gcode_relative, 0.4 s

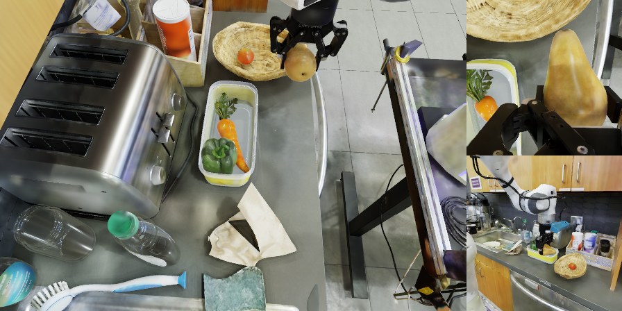R 391 -84 143, 0 6 -100, -100 3 0, 63. Camera 497 376 607, 3 -46 -89, -100 -7 0

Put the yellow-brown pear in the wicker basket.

G91 G1 X16.2 Y-41.6 Z-7.5 A0.1 B1.2 C7.4 S22.2
